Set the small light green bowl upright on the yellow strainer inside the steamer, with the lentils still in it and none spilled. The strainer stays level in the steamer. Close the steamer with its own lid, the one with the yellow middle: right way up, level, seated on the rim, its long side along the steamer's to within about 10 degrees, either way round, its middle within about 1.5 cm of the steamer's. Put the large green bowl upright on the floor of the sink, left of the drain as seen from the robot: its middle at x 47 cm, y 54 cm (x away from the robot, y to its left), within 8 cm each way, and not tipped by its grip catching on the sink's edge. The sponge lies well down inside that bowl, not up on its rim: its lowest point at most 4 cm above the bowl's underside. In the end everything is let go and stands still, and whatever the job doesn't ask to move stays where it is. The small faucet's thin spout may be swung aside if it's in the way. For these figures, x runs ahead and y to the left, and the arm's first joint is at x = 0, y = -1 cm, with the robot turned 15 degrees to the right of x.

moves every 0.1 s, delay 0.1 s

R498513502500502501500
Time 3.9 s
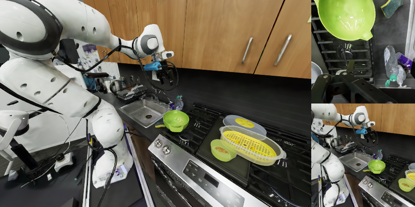C529 R519561417526596505440512579089e416493327

R496525503500504502500
R492550507500509503500
R488569511500514504500
R485585514500519506500
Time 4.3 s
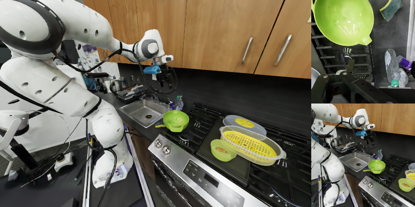C529 R517569417525597503444512582089e418493328

R484592514500523507500
R485593514500527507500
R486593514499529507500
R487593514499530506500
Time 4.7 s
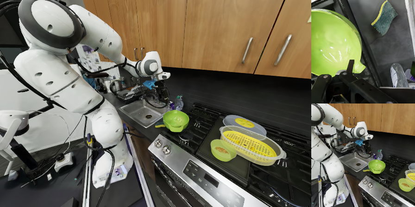C529 R511597421519598497464510593089e426490337

R489593514498529505500
R491590512498526503500
R492588512499523503500
R494571510500517502500
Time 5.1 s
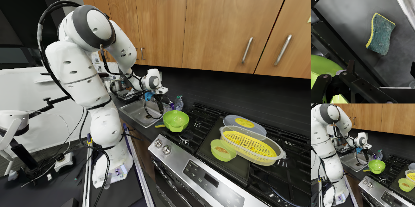C529 R507624423514599490492512599089e443490350

R497555510501512502500
R501530509501507501500
R505512508501504500500
R507500505
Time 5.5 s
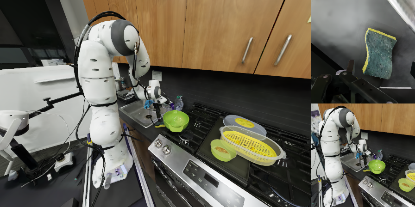C529 R503642425509599488504512599089e460494358

R508495503
R507495501
R506496500
R505497499
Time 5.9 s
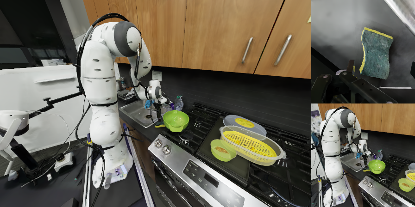C529 R504642426509599489505511599089e462494359

R504497498
R502498498
R501498498
R501498499
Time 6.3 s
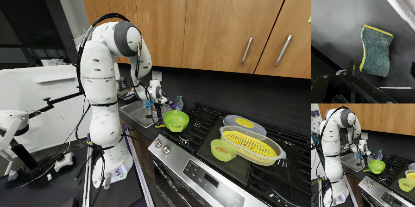C529 R505642426510599489505511599089e462494358

R500498499
hold
hold
hold
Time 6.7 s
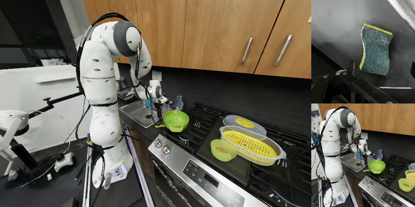C529 R506641426510599489505511599089e462494358

R499500498
R498501498
R498501498
R499501498
R499500499
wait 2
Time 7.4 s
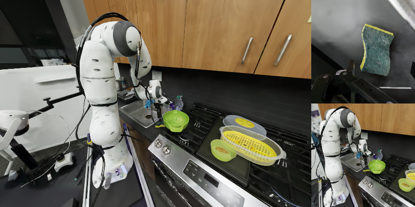C529 R505641426510599488505511599089e462494358

hold
R500509499
R501519498
R501532498501500500500
R500543501
R497547504503501503500
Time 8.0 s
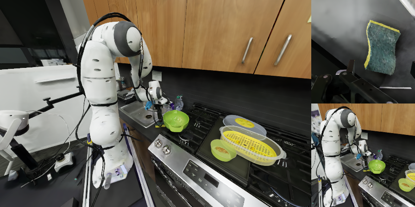C529 R507644423514598487505512599089e463495359

R496546506503501504500
R496534508502500503500
R497522511502500503500
R499512512
